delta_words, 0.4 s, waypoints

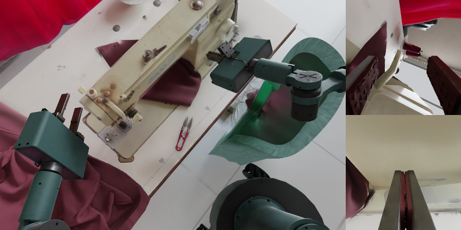R 111 633 353, -59 61 53, 67 -1 74, 0. L -227 525 168, 1 34 94, -25 -91 33, 42. Camera 687, 0 96 27, 100 0 0

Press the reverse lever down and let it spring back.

R up 2 near 1 tipnear 1 L right 0 open 1
